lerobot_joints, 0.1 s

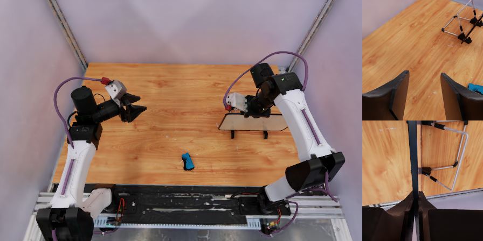R joints 15 88 98 -86 -6 -75, 287 -249 233, 19 16 -97, 98 -1 20, 5. L joints 2 57 51 -6 56 11, 294 179 300, 57 -81 -12, -82 -58 0, 44. Camera -169 29 956, 51 0 -86, 1 -100 0
{"right_j1.pos": 14.9, "right_j2.pos": 87.8, "right_j3.pos": 97.6, "right_j4.pos": -85.9, "right_j5.pos": -5.7, "right_j6.pos": -75.3, "right_grip.pos": 6, "left_j1.pos": 2.1, "left_j2.pos": 56.5, "left_j3.pos": 51.0, "left_j4.pos": -6.1, "left_j5.pos": 56.3, "left_j6.pos": 10.5, "left_grip.pos": 51}

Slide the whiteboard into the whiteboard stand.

{"right_j1.pos": 14.6, "right_j2.pos": 89.0, "right_j3.pos": 95.3, "right_j4.pos": -84.7, "right_j5.pos": -5.7, "right_j6.pos": -75.0, "right_grip.pos": 0, "left_j1.pos": 2.1, "left_j2.pos": 56.5, "left_j3.pos": 51.0, "left_j4.pos": -6.1, "left_j5.pos": 56.3, "left_j6.pos": 10.5, "left_grip.pos": 52}
